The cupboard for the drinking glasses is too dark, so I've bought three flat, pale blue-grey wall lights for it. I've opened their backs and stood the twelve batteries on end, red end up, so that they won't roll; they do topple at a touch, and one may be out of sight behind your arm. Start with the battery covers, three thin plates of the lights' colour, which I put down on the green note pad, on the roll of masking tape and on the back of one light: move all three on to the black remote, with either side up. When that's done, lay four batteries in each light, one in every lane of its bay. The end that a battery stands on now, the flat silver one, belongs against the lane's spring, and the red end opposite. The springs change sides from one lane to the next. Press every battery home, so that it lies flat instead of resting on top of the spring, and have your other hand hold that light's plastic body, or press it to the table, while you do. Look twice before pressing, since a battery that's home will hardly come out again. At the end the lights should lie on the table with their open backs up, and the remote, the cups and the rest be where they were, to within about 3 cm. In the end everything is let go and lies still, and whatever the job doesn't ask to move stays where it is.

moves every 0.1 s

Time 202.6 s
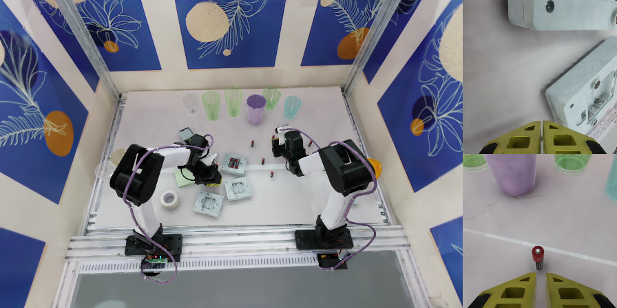C559 R546733410477553582596500527006 L487739356561578485578438491000

R499496502 L510470505506500492500
R500498501 L509477503504500493500
L507485501501501495500
L505491500500501496500
L503495501
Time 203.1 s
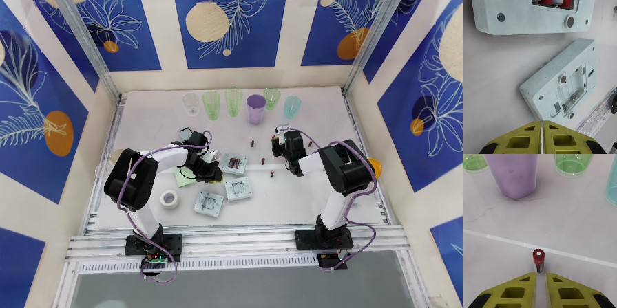C559 R546732410477552582596500527006 L489733357565575488574434489000

L502496502
L501497502
L500498502
hold
hold
hold
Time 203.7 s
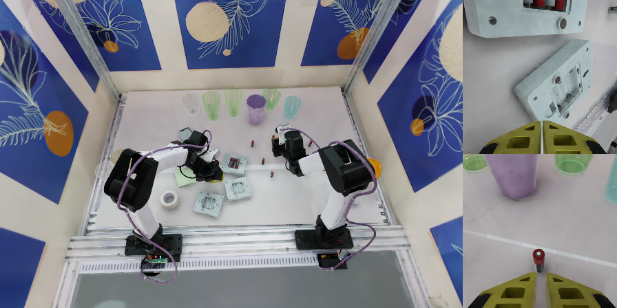C559 R546732410477552582596500527006 L490733357566574488573433488000

R498504504500500500529
R496508508500500500529
R495510509500500500515
R494510510
R495507510
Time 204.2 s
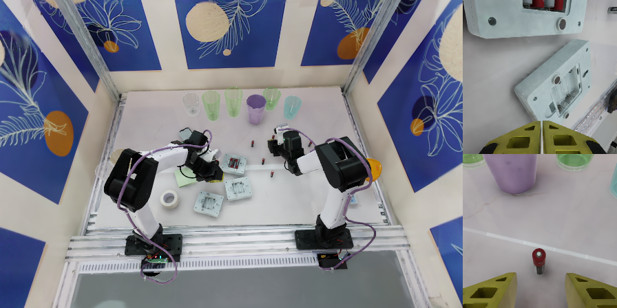C559 R545736411477553581596500527034 L490733357566574488573433488000

R495505511
R496505511
R496506510
R496507509
R496505507
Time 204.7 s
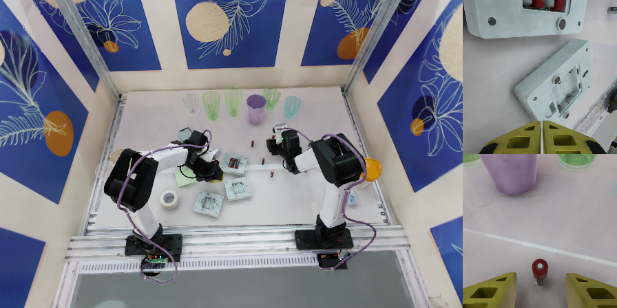C559 R544738414477553582596500527034 L490733357566574488573433488000

R497502505
R497500504
R498500504
R498500504
R498501503
R498501503
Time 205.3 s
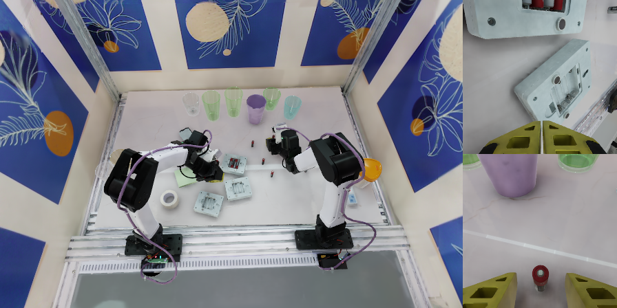C559 R544738415477552582596500527034 L490733357566574488573433488000

R499502501
hold
hold
hold
hold
hold
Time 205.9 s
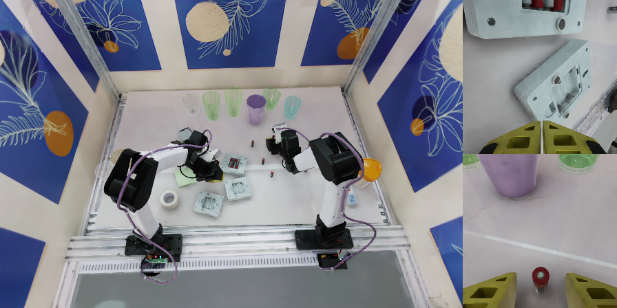C559 R544738415477552582596500527034 L490733357566574488573433488000

R500500500500500500466
R500500500500500500466
R500500500500500500487
R500500500500500500492
R500500500500500500492
R500500500500500500492
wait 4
R500495500
R500490500
R500481500
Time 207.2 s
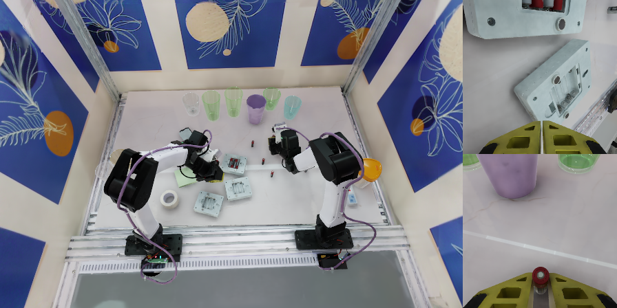C559 R544738416477552582596500527009 L490733357566574488573433488000

R500472499
R495465491491499499492
R490462483483497499492
R484468472476495499492
R481482459469494499492
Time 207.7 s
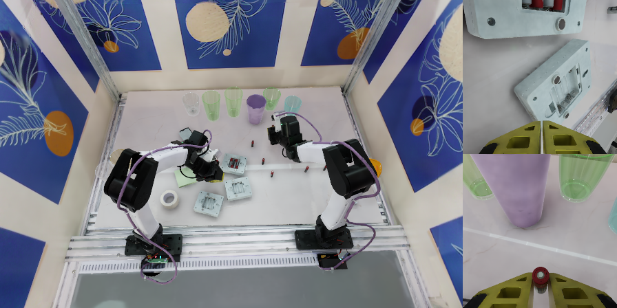C559 R540721417475556579596502529009 L490733357566574488573433488000

R478500445464493498492
R478507438461493497492
R486509446469495498492
R487504446471496498492
R486501444471497498492
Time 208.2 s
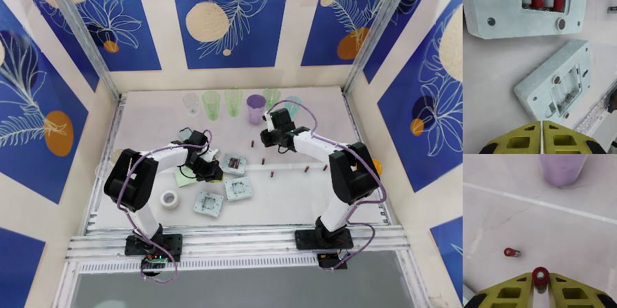C559 R532721404473579555594509533009 L490733357566574488573433488000

R486497451476497499492
R482496449476496500492
R484501444473497499492
R487502448475497498492
R484504447474497498492
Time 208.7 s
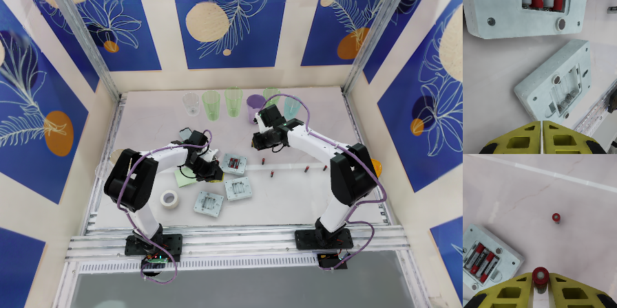C559 R523717392469588537592517536009 L490733357566574488573433488000

R484511443471497497492
R488514447472497496492
R487515443471496496492
R487515441470497496492
R489512447473497496492
